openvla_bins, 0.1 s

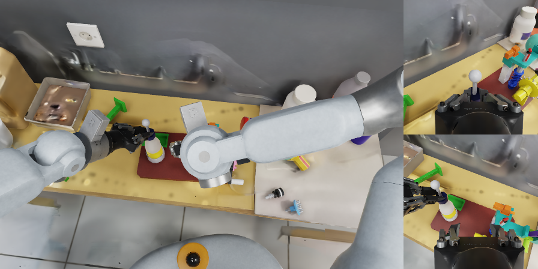R -36 23 842, -17 -2 99, 95 -28 15, 60. L -153 -8 916, 49 -16 86, 74 59 -31, 17. Camera 991, 0 -46 -89

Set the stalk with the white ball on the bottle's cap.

128 128 128 128 128 128 152 128 128 129 128 128 128 51
